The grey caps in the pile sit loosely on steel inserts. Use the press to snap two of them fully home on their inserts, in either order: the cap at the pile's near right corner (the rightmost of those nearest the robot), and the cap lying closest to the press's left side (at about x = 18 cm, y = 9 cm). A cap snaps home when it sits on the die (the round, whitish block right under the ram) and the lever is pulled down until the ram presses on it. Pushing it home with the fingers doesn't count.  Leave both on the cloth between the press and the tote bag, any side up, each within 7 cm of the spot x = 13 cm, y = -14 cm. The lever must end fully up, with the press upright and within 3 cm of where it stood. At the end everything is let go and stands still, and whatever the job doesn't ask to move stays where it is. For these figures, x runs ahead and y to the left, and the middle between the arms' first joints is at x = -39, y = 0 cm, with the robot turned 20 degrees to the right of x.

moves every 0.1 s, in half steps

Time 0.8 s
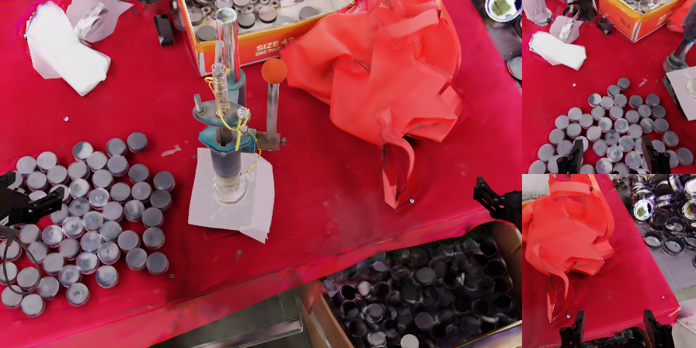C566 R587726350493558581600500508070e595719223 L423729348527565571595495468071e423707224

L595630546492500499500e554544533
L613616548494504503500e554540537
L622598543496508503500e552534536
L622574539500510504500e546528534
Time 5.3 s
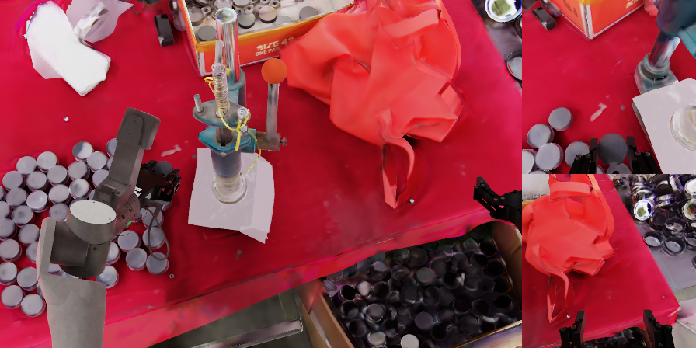C566 R587726350493558581600500508070e595719223 L461756368528568568592500462034e440718241

L529494489509518495490e484494486
L555492474515534490490e473490473
L572496450518546488490e468486464
L572498436518548488490e466484462
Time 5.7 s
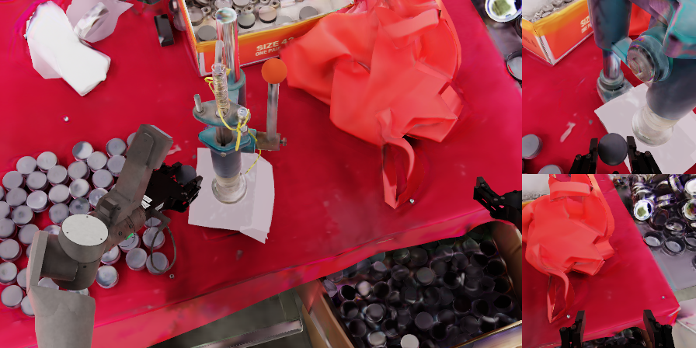C566 R587726350493558581600500508070e595719223 L471753364547558567582499443034e436716237

L559502433513542492490e470484466
L536506448507528495490e479488477
L515508476502510498490e491494489
L503508492
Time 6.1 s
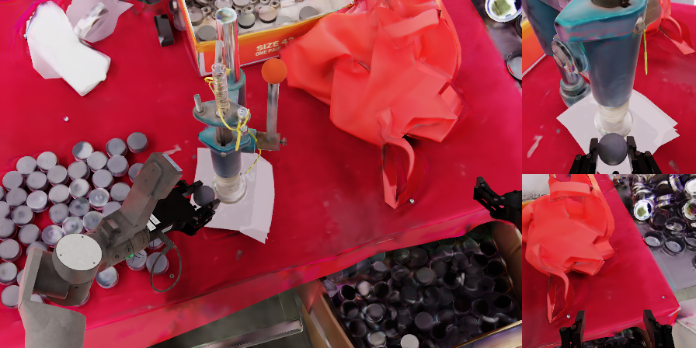C566 R587726350493558581600500508070e595719223 L479753355562551559569500428034e432714233

L502504496
L502502496
L502502496
hold
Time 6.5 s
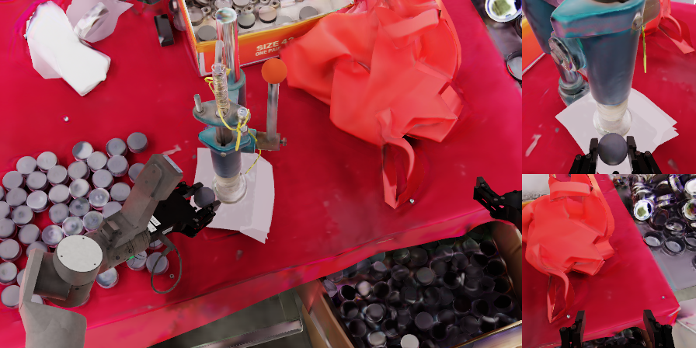C566 R587726350493558581600500508070e595719223 L480753354562551559569500427034e432714233

hold
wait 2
L507502507500500500508
L514502514
L520500521
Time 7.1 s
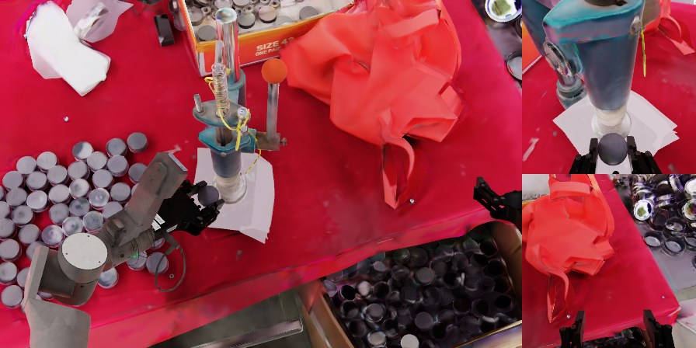C566 R587726350493558581600500508070e595719223 L482753356562551559569500427035e433714234

L520500521
L520500521
L520502521
L519500522
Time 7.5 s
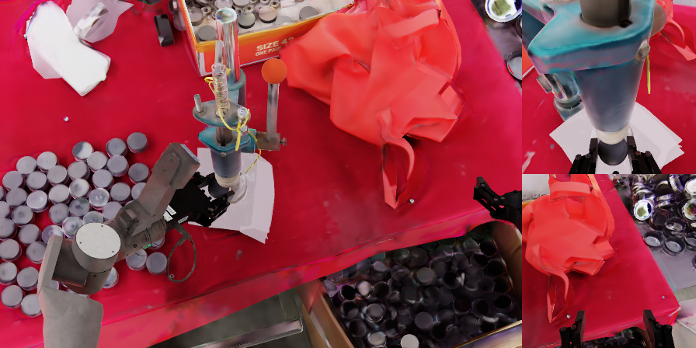C566 R587726350493558581600500508070e595719223 L485754359562551559569500427035e435715237

L519500522
L516500518
L512502514
L507504509
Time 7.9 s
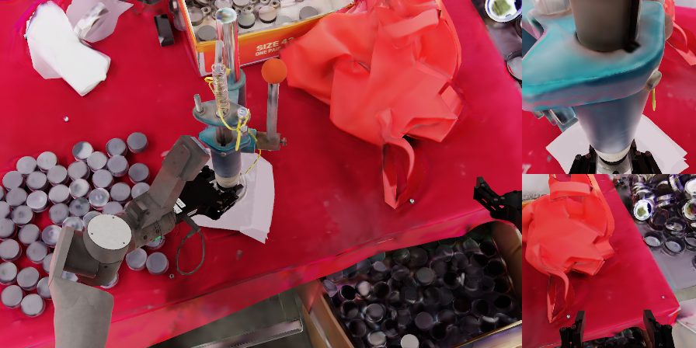C566 R587726350493558581600500508070e595719223 L488754362562551559569500427035e437716241

L503504506
L502504504500500500514
L500502502500500500512
L496500498500500500508
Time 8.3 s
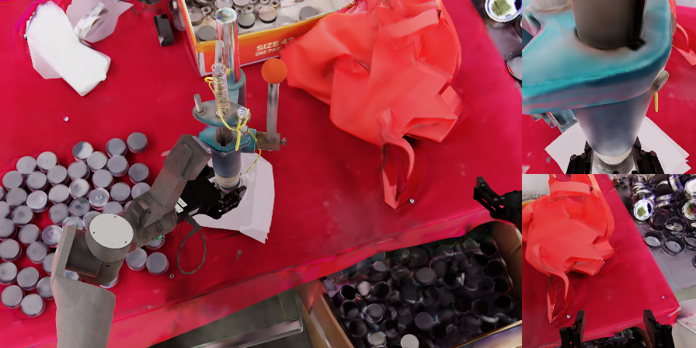C566 R587726350493558581600500508070e595719223 L489755362562551559569500427045e437716241

L491498493
L485492488
L481486488
L480484485
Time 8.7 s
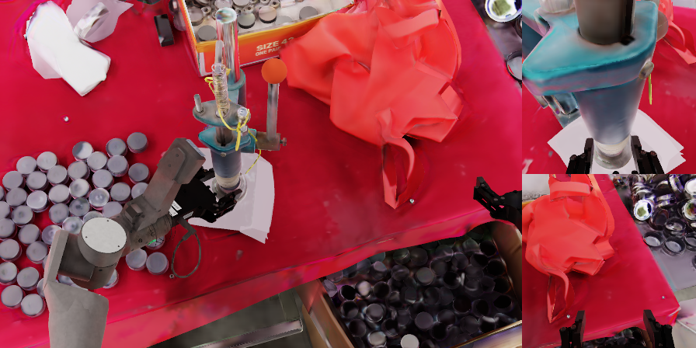C566 R587726350493558581600500508070e595719223 L486753360563551559568500427045e435716239

L480486485
L480486485
L480484485
L480482485
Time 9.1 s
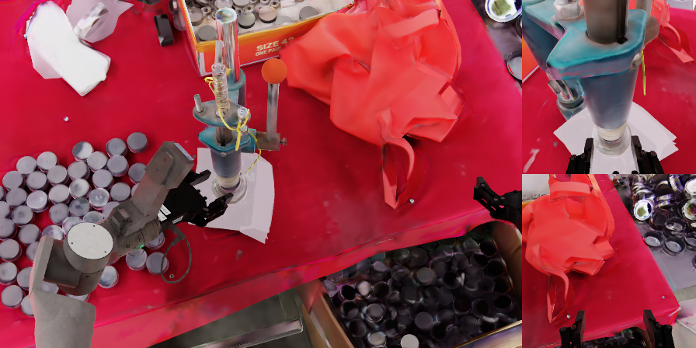C566 R587726350493558581600500508070e595719223 L483750357563551559568500427045e433714236

L482484486
L487490490
L494498497
L498500500
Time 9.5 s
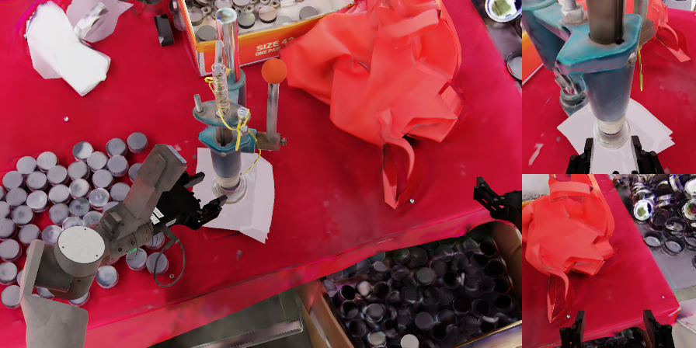C566 R587726350493558581600500508070e595719223 L481748355563551559569500427045e432714234

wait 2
Le500500500
L500502502500496500500e500500496
L504502502502492500500e503500488
L510504499504488498500e508502481
L512506497504482498500e511502473
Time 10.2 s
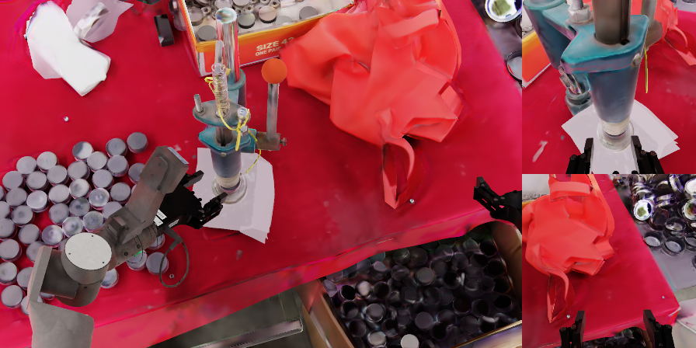C566 R587726350493558581600500508070e595719223 L481748356558550565574502433045e433714231

L513508495504480498500e514502469
L511506493504476497500e516502466
L507504489504472497500e517500462
L506504483502470496500e517498458
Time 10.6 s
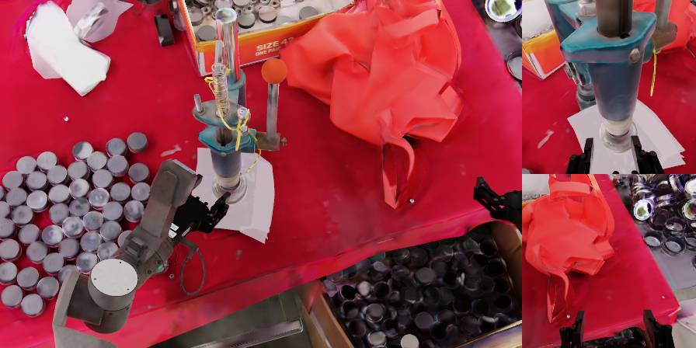C566 R587726350493558581600500508070e595719223 L482749356545547576586503448045e436714225

L501504478502470496500e519496458
L495504471500468496500e521496456
L488504466498466496500e522494454
L485504460497464496500e519492456
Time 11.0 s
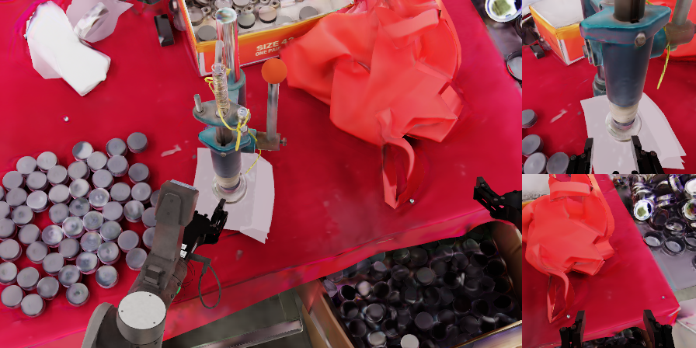C566 R587726350493558581600500508070e595719223 L478749351525545586596501471045e440713216

L479506455494464497500e519490456
L480504451494466497500e519488458
L476504449494468497500e519488460
L476504449492470499500e516488464
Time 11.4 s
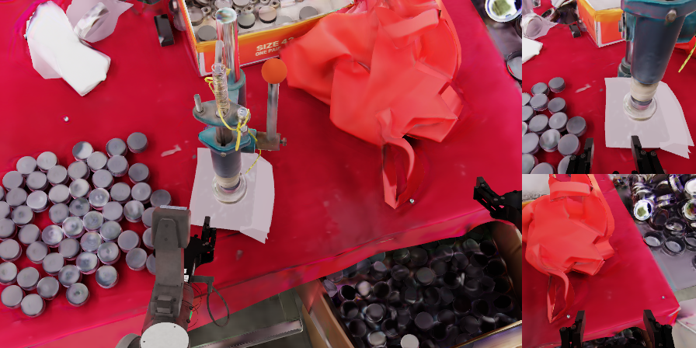C566 R587726350493558581600500508070e595719223 L473750343506548588600500493045e443711209

L476504451492472499500e516488470
L481504453492476499500e513490473
L483504460492480499500e513490477
L489502471494486499500e510492483
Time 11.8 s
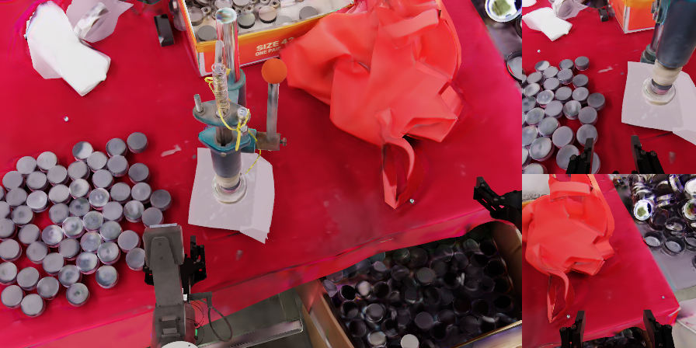C566 R587726350493558581600500508070e595719223 L467750334490553584599500512045e446709203

L494502481498492500500e505496491
L499502490e501498494
L500502496
hold
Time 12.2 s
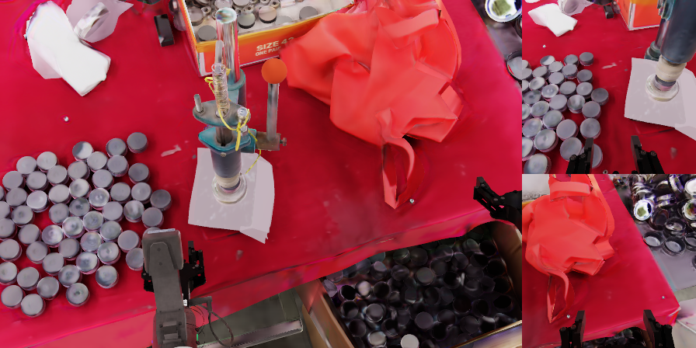C566 R587726350493558581600500508070e595719224 L467751332488553584599500514045e446708202

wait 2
R487492507502498500500e499500506
R450470526510492503500e499502524
R399438550517484508500e498504550
R356408561525478511500e497504574
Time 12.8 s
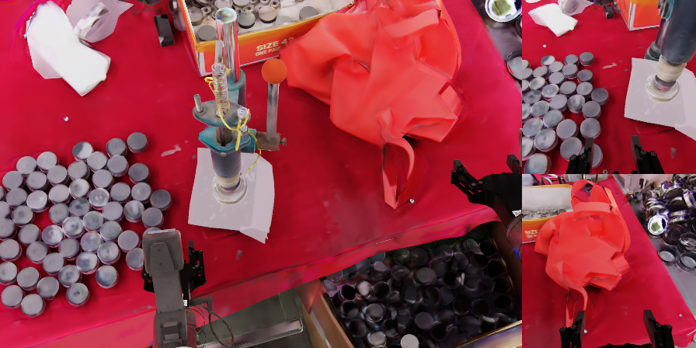C566 R574718356486551585599502515070e594719230 L467751332488553584599500514045e446708202

R324384559529474512500e495500588
R305376543529472510500e496494600
R300376524529470508500e495486604
R308388501526470505500e496478600
